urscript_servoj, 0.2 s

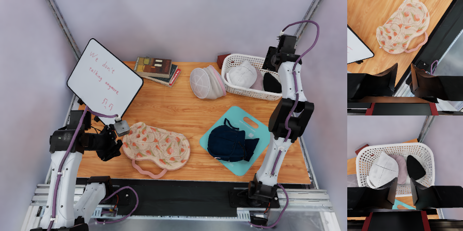R joints -12 126 121 -37 3 4, 570 -428 180, 72 -20 -67, -28 -96 -1, 41. L joints 2 46 58 -80 34 55, 136 240 190, 32 -55 -77, -86 -51 1, 37. Camera -172 12 955, 51 2 -86, 2 -100 -1
servoj([-0.2038, 2.1956, 2.1188, -0.6518, 0.0502, 0.0752]) # right
rq_move(131) # right
servoj([0.0414, 0.8080, 1.0058, -1.3937, 0.5940, 0.9653]) # left
rq_move(144) # left

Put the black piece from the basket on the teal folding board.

servoj([-0.2545, 2.2311, 2.0962, -0.6961, 0.0601, 0.0784]) # right
rq_move(120) # right
rq_move(141) # left
